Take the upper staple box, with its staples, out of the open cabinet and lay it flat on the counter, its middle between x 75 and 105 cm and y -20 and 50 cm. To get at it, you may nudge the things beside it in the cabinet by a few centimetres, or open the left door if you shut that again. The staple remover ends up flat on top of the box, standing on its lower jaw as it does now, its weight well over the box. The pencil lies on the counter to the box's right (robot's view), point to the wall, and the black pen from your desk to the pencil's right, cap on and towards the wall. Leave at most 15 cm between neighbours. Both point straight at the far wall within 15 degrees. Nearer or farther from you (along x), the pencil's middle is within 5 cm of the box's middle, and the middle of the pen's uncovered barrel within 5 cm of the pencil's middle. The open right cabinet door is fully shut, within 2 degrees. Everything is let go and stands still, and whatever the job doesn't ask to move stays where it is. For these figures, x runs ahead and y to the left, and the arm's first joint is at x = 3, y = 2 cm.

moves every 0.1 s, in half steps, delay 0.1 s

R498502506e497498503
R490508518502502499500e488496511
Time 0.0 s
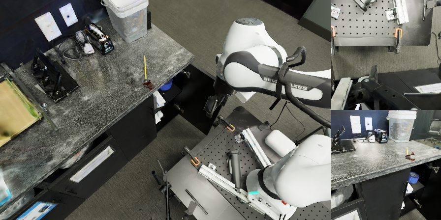C563 R547683340493595470432474432089e625585270

R482516540506504500500e474490526
R469528568511506499500e456486543
R457542594513508498500e435482564
R448556618518510495500e414482585
R442572639521510494500e396486603
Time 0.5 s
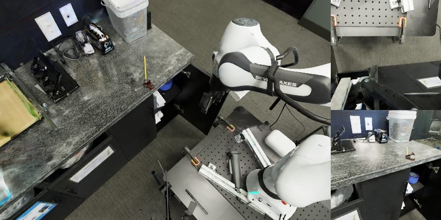C563 R543687348490597476431476432089e620584275

R435588656523512494500e383494619
R429606667523512494500e372506635
R426624672525512495500e364520647
R423642675525510495500e359540656
R422658671526510495500e360560661
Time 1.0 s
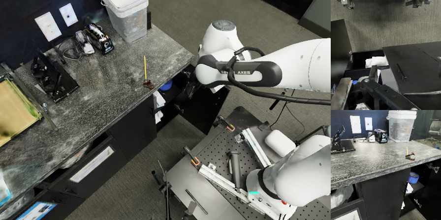C563 R531703375489599493426487434089e602584294

R422672664526508497500e363580664
R424686655527506502500e368602661
R428698641526506504500e378620656
R437706625525504507500e389638648
R443710606522504509500e402652638
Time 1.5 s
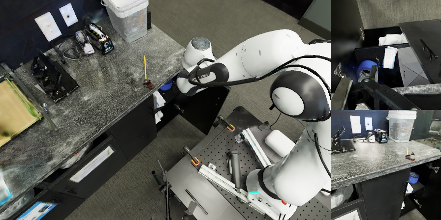C563 R519734402488599511424498435089e580597320

R451708588522504511500e417662625
R458704569521502513500e429668610
R464694550519502514500e445670594
R473682534516502515500e458666579
R479668521516502515500e468658566
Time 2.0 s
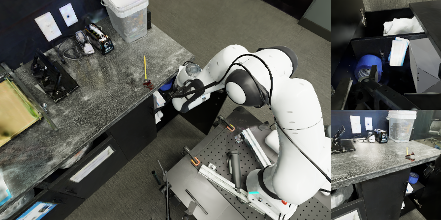C563 R513770413482595525423502436089e566623340

R486648512514502515500e478646552
R492628506513502512500e484632539
R496606501511502512500e491612529
R496580501507500511500e496588520
R495554503506500508500e500562515
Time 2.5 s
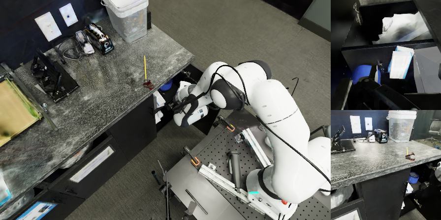C563 R512795412475591533422501437089e561646348

R498530508503502505500e502536509
R499514510
R497504510
R498502506
R499504504
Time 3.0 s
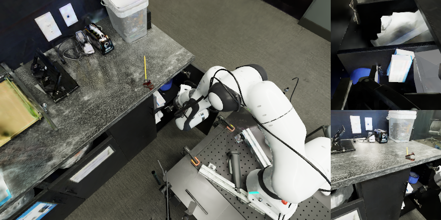C563 R511799413473590534422501437089e561652350

R502506501
R502506501
R502504501
hold
hold
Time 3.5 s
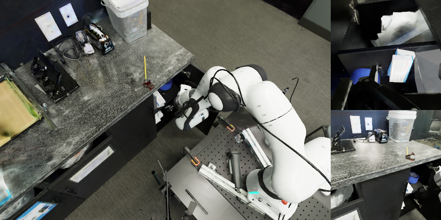C563 R511800413473590534422500438089e561653350

hold
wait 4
R501500498500500500480
R501500498500500500480
R501500498500500500482
R501500498500500500492
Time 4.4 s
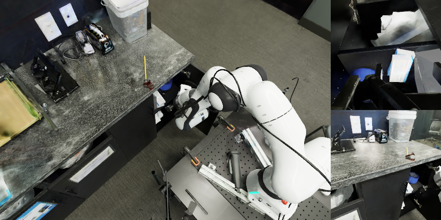C563 R511800413473590534422500438073e561653350

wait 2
R496504505e500506500
R486520519500502500500e494528500
R471540539501506502500e488558498
R453564559501508502500e483592495
R441582572502508501500e479620487
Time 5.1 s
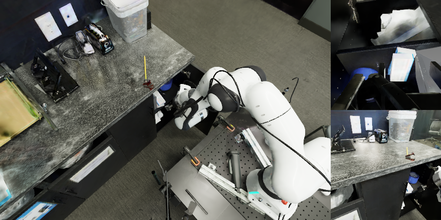C563 R509802415473590535420499440069e561656350

R431592576504508499500e475640478
R427592570506506500500e478648468
R426584559506504500500e484646464
R432570545506502500500e489630466
R448552535507500498500e495602469
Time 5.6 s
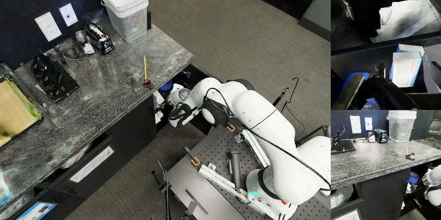C563 R499815425474589536417498444069e558674348

R465532525507500498500e496570478
R480518519505498497500
R490510514
R495506511
R498504508
